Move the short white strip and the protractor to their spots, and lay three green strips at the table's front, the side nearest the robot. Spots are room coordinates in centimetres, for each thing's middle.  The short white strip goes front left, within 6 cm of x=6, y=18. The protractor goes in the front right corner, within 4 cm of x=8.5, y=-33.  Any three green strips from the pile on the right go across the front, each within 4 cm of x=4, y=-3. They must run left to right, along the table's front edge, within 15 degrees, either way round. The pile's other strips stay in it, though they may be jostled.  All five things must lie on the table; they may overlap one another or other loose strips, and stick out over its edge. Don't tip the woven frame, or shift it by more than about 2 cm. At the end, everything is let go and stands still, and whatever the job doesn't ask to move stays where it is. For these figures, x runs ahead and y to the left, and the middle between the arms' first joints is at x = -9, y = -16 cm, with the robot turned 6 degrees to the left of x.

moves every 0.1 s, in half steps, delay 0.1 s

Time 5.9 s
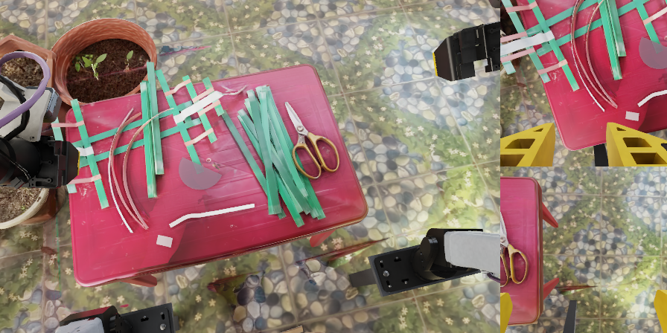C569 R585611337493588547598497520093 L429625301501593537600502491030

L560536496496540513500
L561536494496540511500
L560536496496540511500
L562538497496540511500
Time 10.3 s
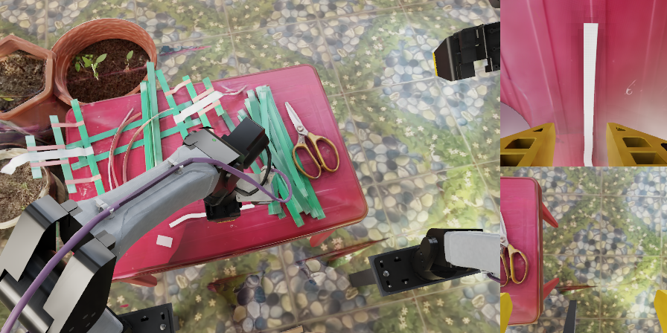C569 R585611337493588547598497520093 L488678296499600500515500401030

hold
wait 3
L503504499
L503510499
L503510499
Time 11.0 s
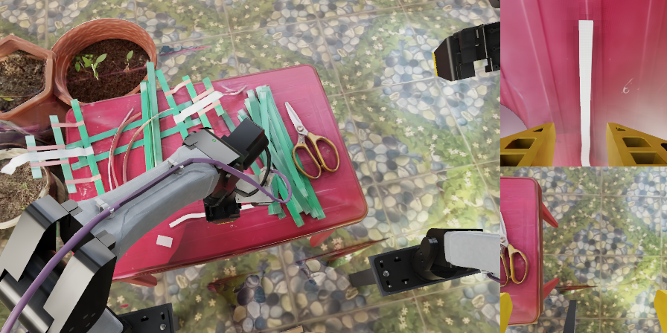C569 R585611337493588547598497520093 L488678296499600499515499401030

L506512502
L511514504
L513514506
L513516511504500495500
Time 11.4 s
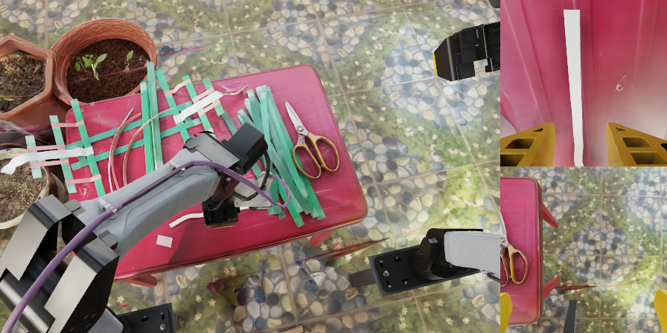C569 R585611337493588547598497520093 L487680294497600497515498401030

L513518513506500496500
L513516513506498496500
L512518514506498496500
L514518515506498496500
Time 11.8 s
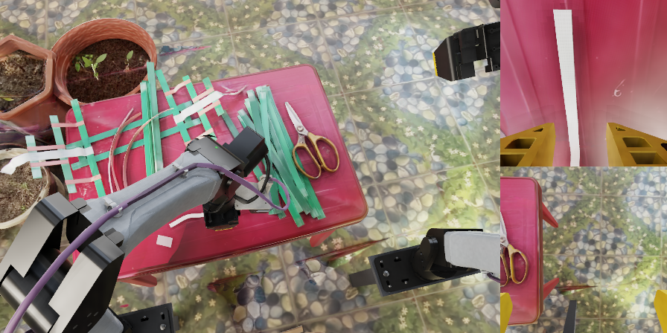C569 R585611337493588547598497520093 L487682293497600497514497401030

L514516515506498496500
L514518515506498496500
L514518515506498494500
L512518514506498496500
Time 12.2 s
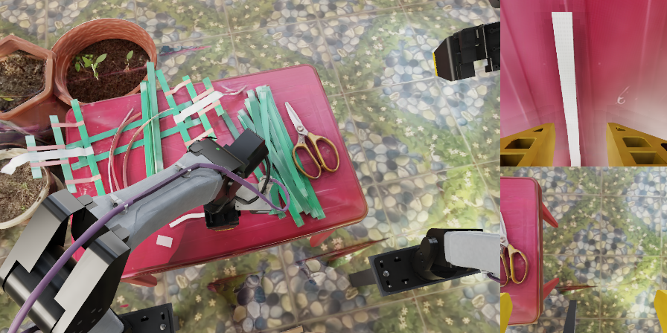C569 R585611337493588547598497520093 L487684293497600497514497401030

L511518512506498496500
L512518514506498496500
L510518514
L500500500500500500500
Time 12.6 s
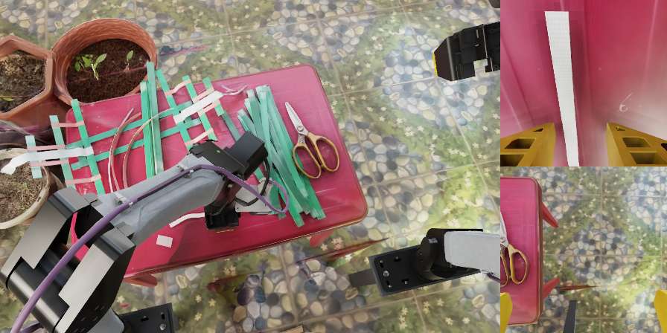C569 R585611337493588547598497520093 L487686293497600496514497401030

hold
L500498500
L500496500
hold
L500502500
L498508499499500502500
L498514499
L497516497497500503500
L496516499497500503469
L499516497497500503469
L497516495497500503489
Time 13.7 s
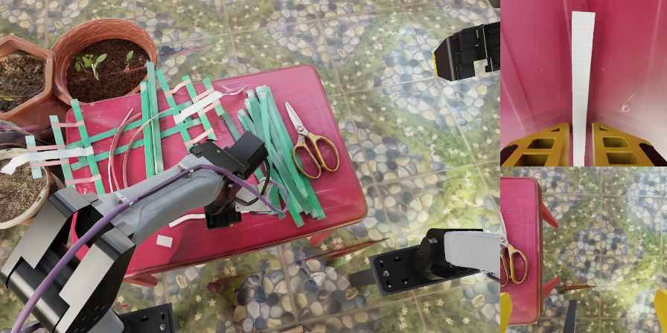C569 R585611337493588547598497520093 L487686293497600497514497401009

L497516495497500503493
L497516495497500503493
L497516495497500503493
L497516495
L497516495
L497516495
L497516495
L497516495
L497516495
L497516495
L497516495
R488506498498498499487 L497496495
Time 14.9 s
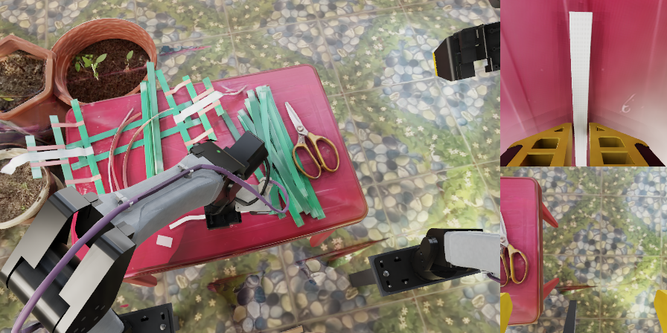C569 R585611337493588547598497520093 L487686293497600497514497401007

R474512496496494499487 L497476495
R452526491495490496493 L497448495
R435534485493488496500 L499420497
R432534484494490494500 L490404505503502497493
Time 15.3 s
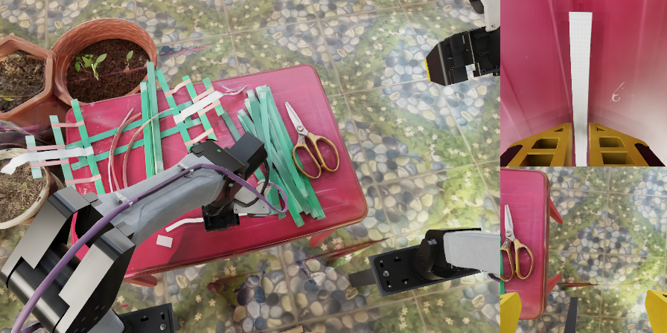C569 R579615336490590543596498526081 L486684292494600493514494401007

R435528487498494493500 L474400502506502494493
R439526489501496492500 L446422493506502494493
R438528491501496492500 L428446489506502496493
R438528491500496494500 L414472485
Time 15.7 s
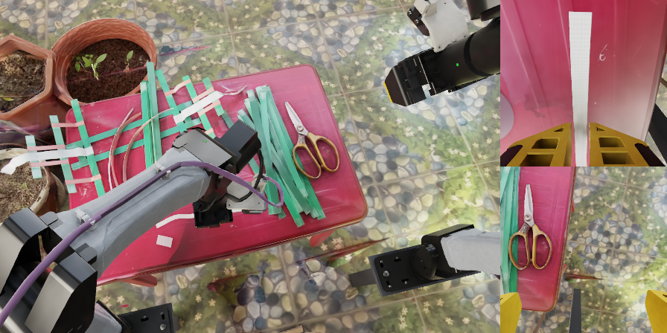C569 R566621332488592537593497537081 L482673291496600495513495401007

R437530494498496493500 L410488479503504499493
R436536496496496492500 L413492483505506497493
R434540498495496490500 L416490488508508496493
R434542496495494490500 L419488491508508494493
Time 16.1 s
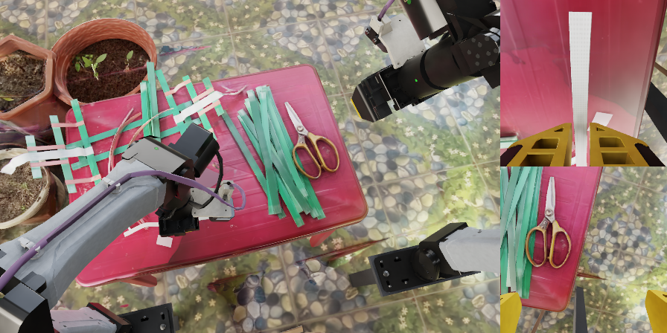C569 R553626329488593533589496546081 L467673286496600493513493401007

R434540496497494491500 L418490493510508495493
R434540496496494492500 L418492493509510497493
R432540495496494492500 L418492493509510497493
R432540495496494492500 L418494493509512497493
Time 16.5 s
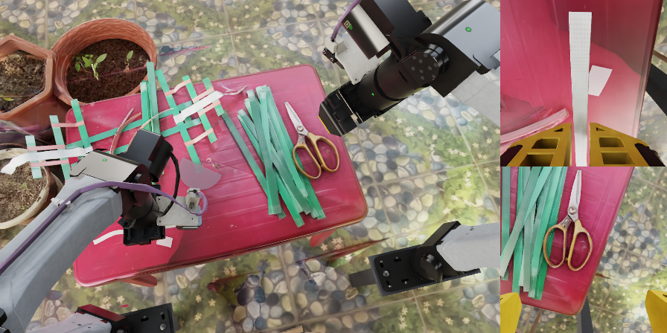C569 R541633327488595528584495554081 L453673283498600493513494401007

R431540492497492491500 L417494490509512499493
R430538494497492491500 L418494488509512499493
R428534496496492492500 L417494490509514499493
R425528499497492495500 L416498488509514499493
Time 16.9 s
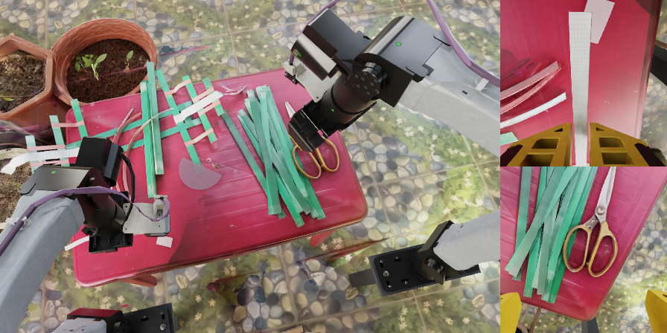C569 R529641324491597521579494561081 L439673280500600494513494401007

R423524498499490496500 L416502488508514501493
R422524496499490496500 L432522491508516501493
R420528493497490495500 L446540499510516501493
R421530491496490494500 L465548510512514502493
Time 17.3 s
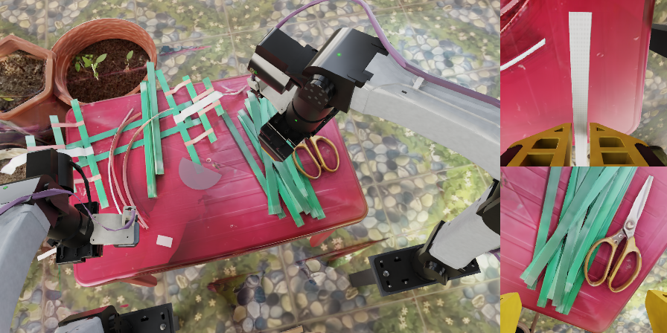C569 R517647322492598517573494568081 L427676276501600493511493401007

R423530490496488494500 L477548520513512504493
R422532488494488494500 L485538527513508504493
R423532484491488495500 L487530527513504504493
R425534480490486493500 L487520527513500504493
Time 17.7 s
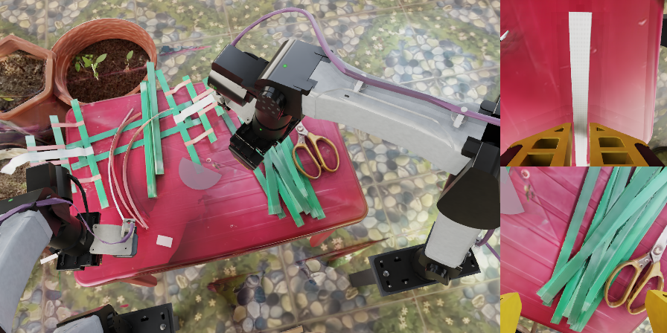C569 R504653321494599515567493574081 L425683274502600493505493400007

R430538477488486492500 L488516524511498504493
R431538474489484490500 L489508520510498503493
R436540469485482487500 L490504518508498502493
R441542466484480484500 L490502518508498502514
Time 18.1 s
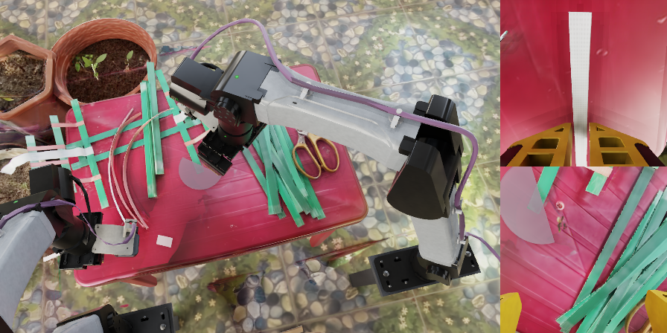C569 R489659321492599513562494578081 L425686275501600495504495400007

R444544465484480484500 L490502518508498502513
R455552463483480482500 L490484518508498502510
R462558462483480480500 L490464518510498503500
R480562464483480480500 L489436520510498503500
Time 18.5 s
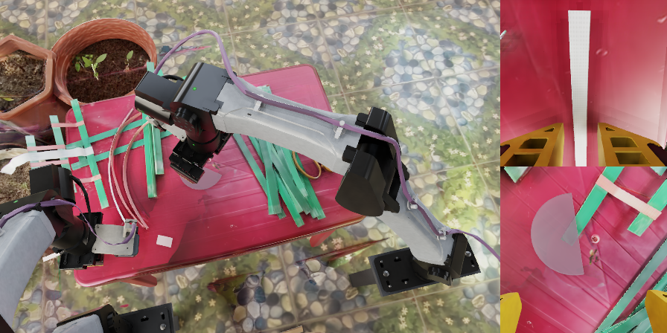C569 R475665319492599509555496583081 L425686275501600494504494400018

R496566467483482480500 L489410522510498503500
R516556469483486480500 L486402525508498502500
R518540476488488484500 L487412515
R517530478490490486500 L489428507
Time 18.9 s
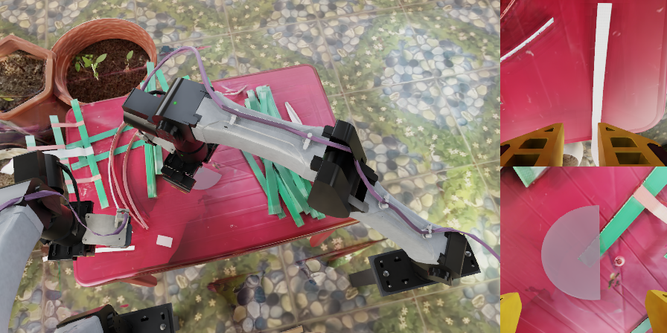C569 R471674317496600505549498587081 L423675279500600499504499400018

R517524480491494489500 L491450501
R517524480491494489500 L492458504
R517526480491496489500 L490462505
R514524483493496489500 L488460511
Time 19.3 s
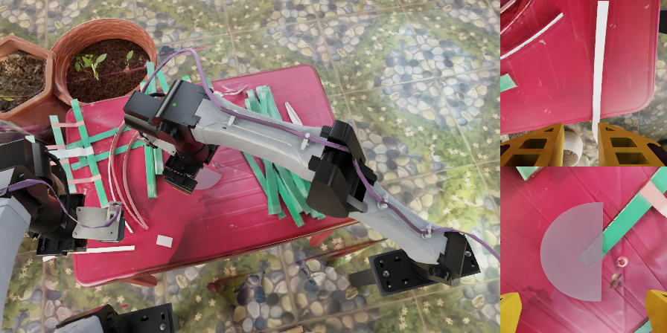C569 R472675317498600504548498588081 L423669280500600497504497400018

R514522483492496491500 L487462513
R511522485492496491500 L490466511
R511522485494496492500 L490468511
R509518486494496494500 L490468511
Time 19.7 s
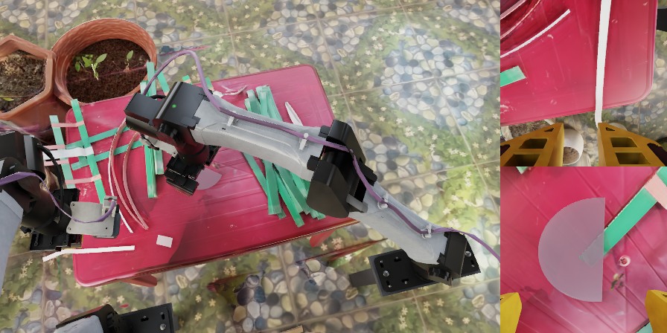C569 R472676316499600503548498588081 L422665281500600497504497400018

R509518486494496494500 L488470511
R509514486494496494500 L489474509
R509512486496496494500 L492480506
R509512486494496494500 L494484506
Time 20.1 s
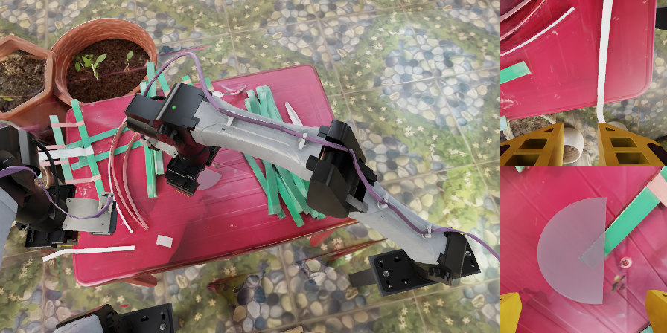C569 R472677316499600503547498588081 L422663282501600497504497400018

R508510488496498494500 L494484506
R506506489 L493484508
R505506491 L493484508
R506506494 L493488508
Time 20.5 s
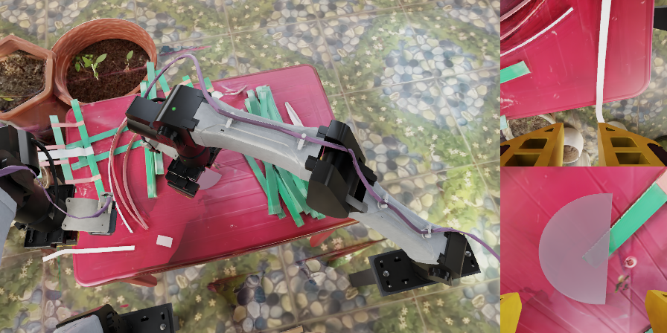C569 R472678315500600502546499589081 L421662282501600497504497400018

R508504496 L495492503
R509504499
R507504498
R506504500
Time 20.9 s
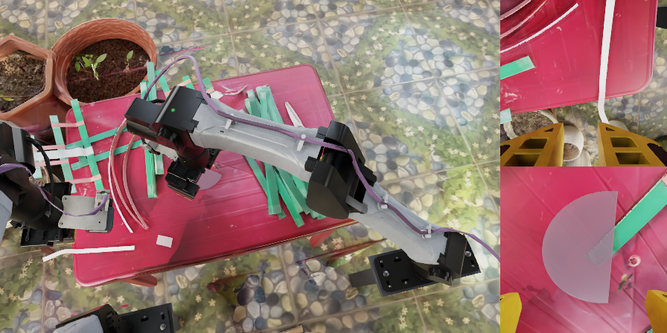C569 R473678315500600501546499589081 L421661282500600498505498400018

R504504499
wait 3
R496504501
R489510501
R485514500
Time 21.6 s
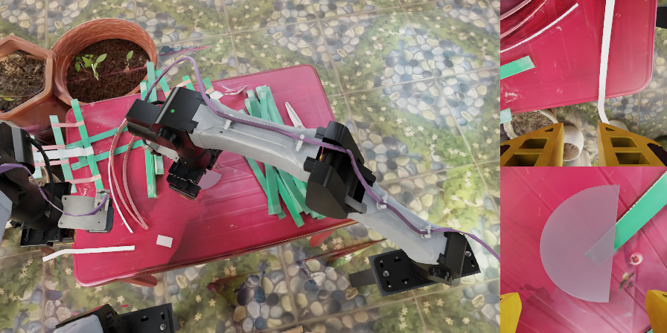C569 R473679315502600501546499589081 L421661282500600498505498400018

R481514500
R486510498
R488510498
R489512501
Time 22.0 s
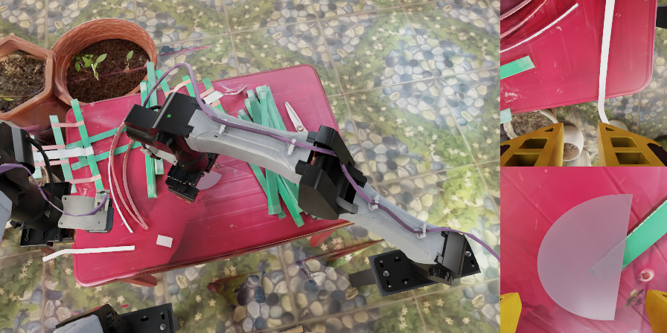C569 R472683314503600500546499589081 L421661282500600498505498400018

R489516503
R484514505502502507500
R482514505504502508500
R484516505504502508500
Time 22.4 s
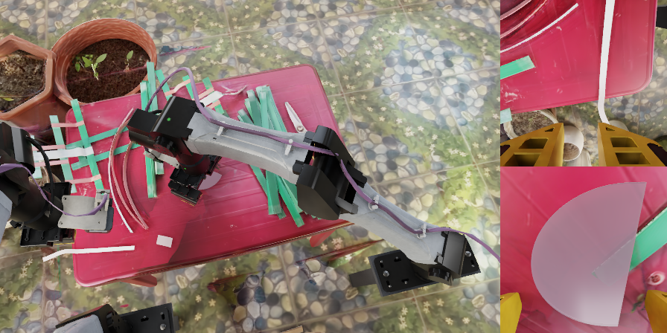C569 R473685314506600499546498589080 L421661282500600498505498400018

R484522505502502507500
R486522504
R486528504
R489534503501502503500
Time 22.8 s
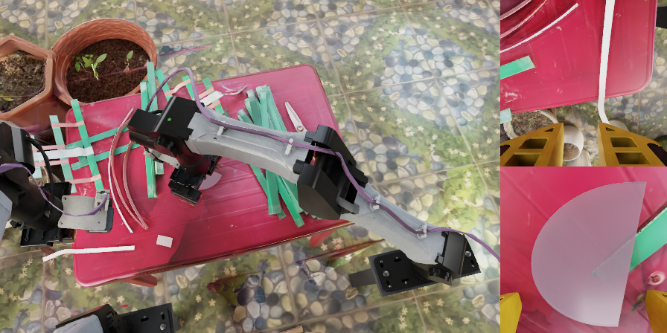C569 R473685314505600499546498589080 L421661282500600498505498400018

R489540503
R491544503
R491544503
R489544503
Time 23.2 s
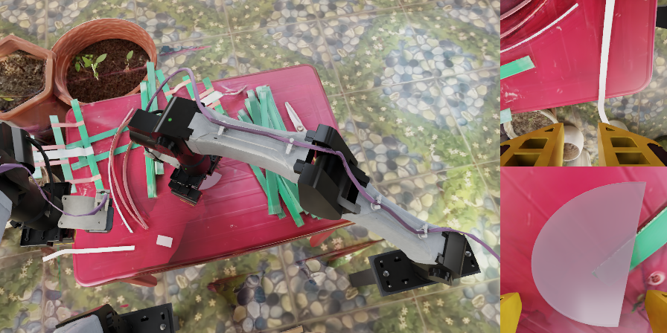C569 R473685314505600499546499589080 L421661282500600498505498400018

R491544503
R491544503
R491544503
R489544503
R491544503
R491544503
R491544503
R491544503500502500469
R491544503500502500469
